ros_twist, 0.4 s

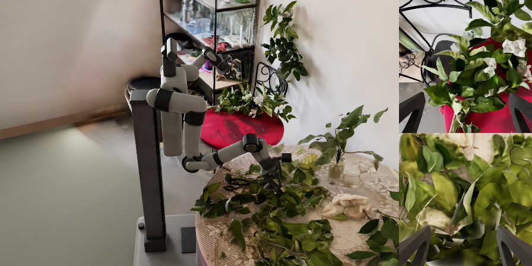R 490 -346 145, 57 -23 -79, -29 -95 6, 71. L 395 498 254, 62 30 -73, 35 -93 -9, 89. Base. Camera 43 -1568 1256, 6 82 -56, 100 -8 0

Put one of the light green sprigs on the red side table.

right_twist: {linear: {x: 0.011, y: 0.057, z: -0.037}, angular: {x: 0.03, y: -0.12, z: -0.48}}
right_gripper: {position: 0.072}
left_twist: {linear: {x: 0.002, y: 0.002, z: 0.002}, angular: {x: 0.00, y: -0.01, z: 0.00}}
left_gripper: {position: 0.089}
cmd_vel: {linear: {x: 0.000, y: -0.001}, angular: {z: 0.003}}
